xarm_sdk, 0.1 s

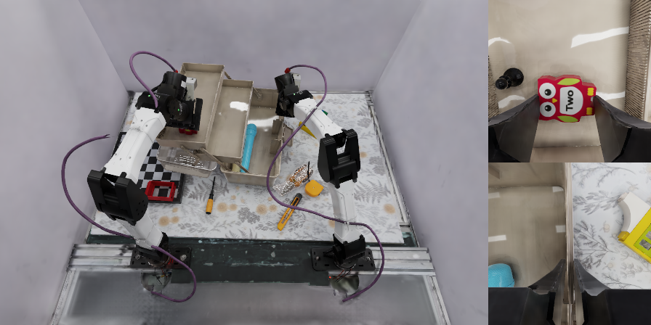R 551 -132 110, 68 -3 -73, -13 -99 -8, 10. L 390 211 228, 57 -8 -82, -15 -99 -1, 60. Camera -190 -3 947, 52 3 -86, 1 -100 -2
right.set_servo_cartesian([550.9, -131.9, 110.4, -174.1, -42.7, -11.6])
right.set_gripper_position(90)
left.set_servo_cartesian([390.5, 211.5, 227.9, -179.6, -35.4, -9.1])
left.set_gripper_position(556)

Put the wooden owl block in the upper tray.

right.set_servo_cartesian([547.2, -159.8, 100.7, -181.6, -42.0, -10.2])
right.set_gripper_position(0)
left.set_servo_cartesian([395.0, 211.6, 230.8, -180.3, -38.3, -7.7])
left.set_gripper_position(177)
